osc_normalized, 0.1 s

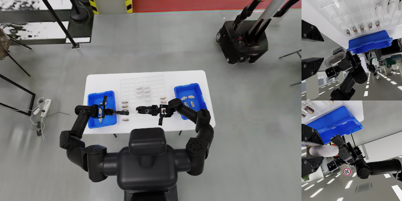R 383 66 185, 8 100 0, 30 -2 95, 22. L 361 149 175, -6 -98 -21, -23 -20 95, 33. Camera 6 -22 1328, 37 -2 -93, -5 -100 0

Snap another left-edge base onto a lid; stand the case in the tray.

[-0.002, -0.027, -0.002, 0.003, 0.118, 0.005, 1.00, -0.004, 0.030, -0.017, 0.076, -0.060, -0.069, 0.37]
